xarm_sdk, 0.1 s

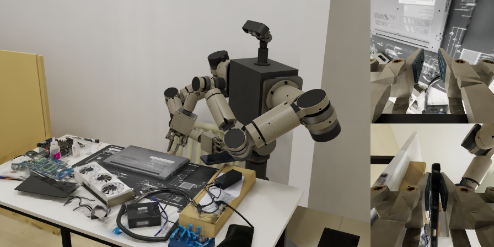R 186 95 79, -26 97 0, 0 0 100, 11. L 449 106 140, 22 -30 -93, -74 57 -36, 21. Camera 948 1613 831, -32 -88 -34, -94 34 0
right.set_servo_cartesian([186.3, 95.0, 79.2, 90.2, -0.2, -164.8])
right.set_gripper_position(121)
left.set_servo_cartesian([448.6, 105.9, 140.1, -158.6, -5.7, -129.8])
left.set_gripper_position(235)

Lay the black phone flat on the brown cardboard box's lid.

right.set_servo_cartesian([181.5, 106.0, 78.9, 90.2, -0.2, -165.8])
right.set_gripper_position(0)
left.set_servo_cartesian([449.3, 107.2, 140.1, -158.5, -5.5, -130.6])
left.set_gripper_position(224)
